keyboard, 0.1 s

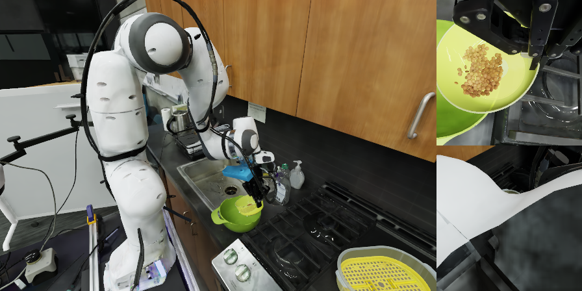R 132 592 627, 16 95 -28, 60 -32 -73, 3. Camera 912, -2 46 89, 100 4 0

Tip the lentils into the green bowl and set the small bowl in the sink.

> a5 f1 w6 k5 l4 x3
